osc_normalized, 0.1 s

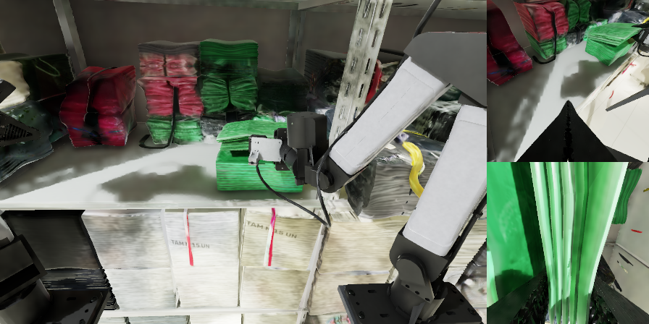R 364 -140 143, 98 9 -15, 15 0 99, 38. L 267 411 199, 65 -58 -49, -66 -75 0, 0. Camera -233 -12 413, 87 -4 -49, -4 -100 2

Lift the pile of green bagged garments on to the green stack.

[-0.001, -0.002, 0.000, 0.000, 0.000, 0.000, 1.00, 0.000, 0.000, 0.000, 0.000, 0.000, 0.000, 1.00]
